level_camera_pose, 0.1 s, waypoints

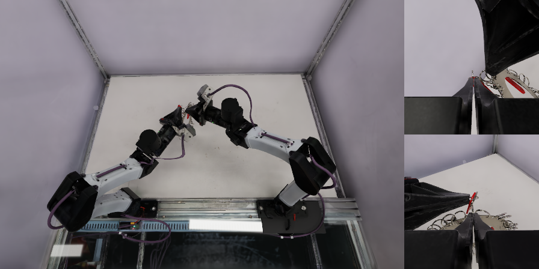R -64 699 504, -88 4 47, 47 1 88, 1. L -97 695 500, 56 -14 82, 56 79 -25, 2. Camera 951, -1 87 49, 100 1 0
R484675376412504547547501588001 L476674375556486582556579475002

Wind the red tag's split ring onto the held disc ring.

R484674376411503546546500589000 L475675375556486582556579475000
